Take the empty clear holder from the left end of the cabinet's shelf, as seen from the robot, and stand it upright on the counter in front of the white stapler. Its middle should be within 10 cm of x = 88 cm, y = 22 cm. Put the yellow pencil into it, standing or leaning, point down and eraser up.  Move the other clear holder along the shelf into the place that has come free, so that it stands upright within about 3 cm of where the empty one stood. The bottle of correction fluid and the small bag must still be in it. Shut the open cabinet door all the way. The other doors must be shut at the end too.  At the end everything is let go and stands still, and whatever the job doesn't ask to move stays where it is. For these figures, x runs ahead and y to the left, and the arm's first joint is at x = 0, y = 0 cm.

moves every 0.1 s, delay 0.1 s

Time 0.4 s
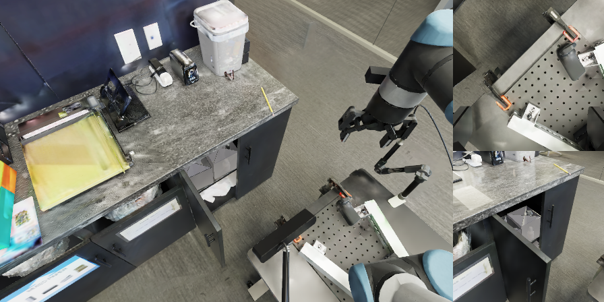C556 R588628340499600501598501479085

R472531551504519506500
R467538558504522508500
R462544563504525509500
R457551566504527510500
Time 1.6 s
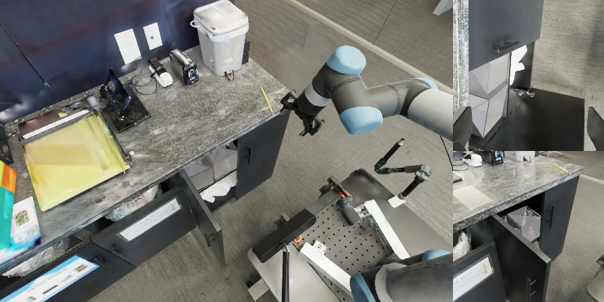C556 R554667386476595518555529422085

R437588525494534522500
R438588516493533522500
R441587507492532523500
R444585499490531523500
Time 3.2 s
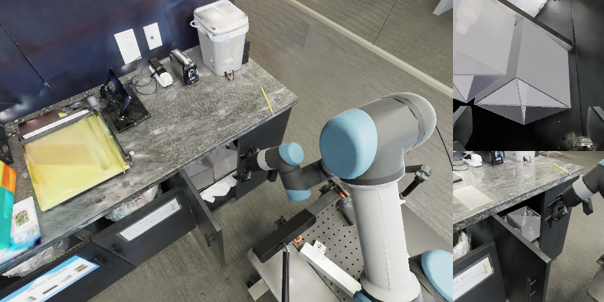C556 R513728379440575527464505407085

R496513486496503503500
R498509490497502502500
R499506493
R500505495
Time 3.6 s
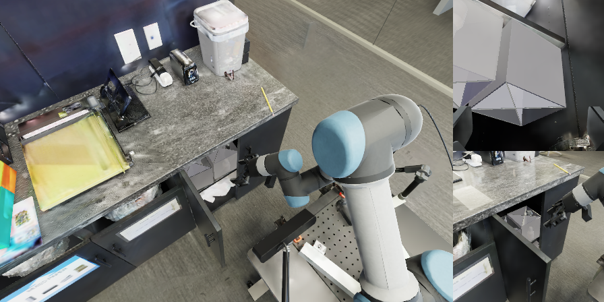C556 R512730377438574527461501408085

R501504495
R501503496
R501502497
hold
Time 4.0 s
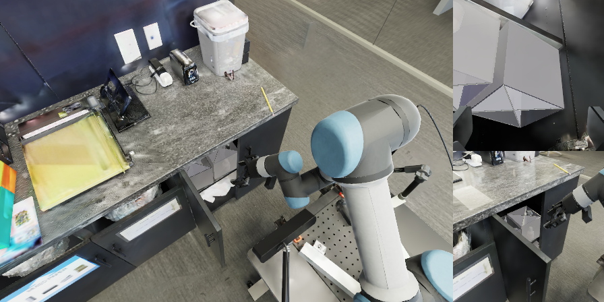C556 R512731376438574526461500408085

hold
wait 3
R496500505
R486503514501498503500
R472508528503497506500
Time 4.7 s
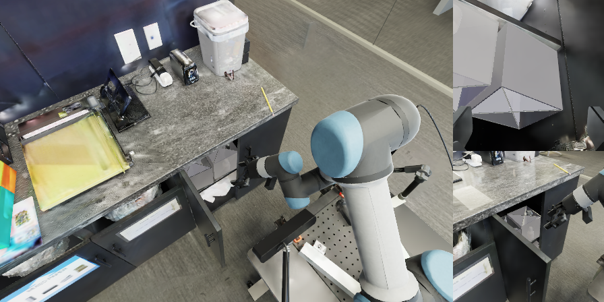C556 R512732375438574526461500408085

R456514542504495510500
R441520554505494513500
R431525560506492516500
R425529561506491518500
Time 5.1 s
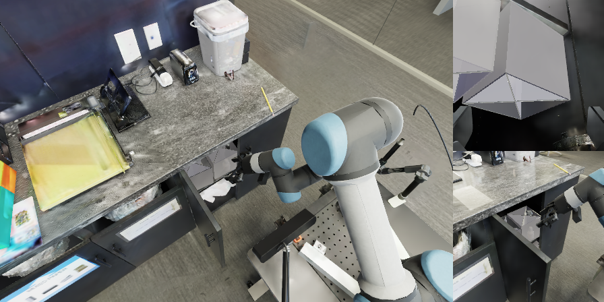C556 R503735384432569525464499407085

R425532557506490519500
R429532549506490518500
R437531540506490517500
R448527530505492514500
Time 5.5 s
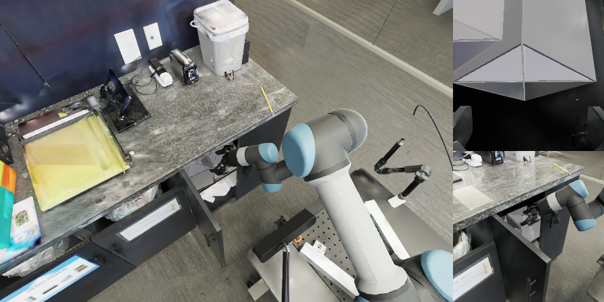C556 R485742398421557523472499404085

R462521520504494511500
R475514512503496507500
R486508507502497504500
R492504504
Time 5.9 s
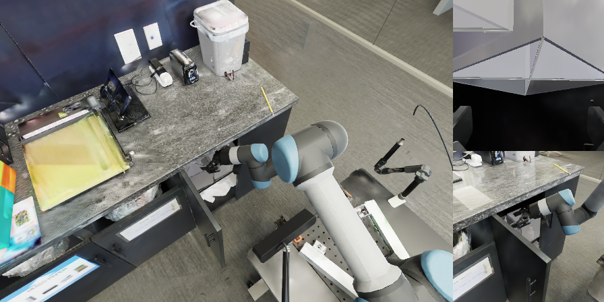C556 R475748403415548520477500403085

R496501502
R498500501
hold
hold
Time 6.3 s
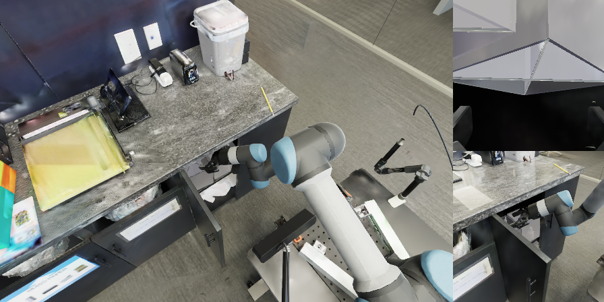C556 R473749404414547519478500402085

hold
hold
R499502501500501500481
R497505501500501500481
R496507502500501500463
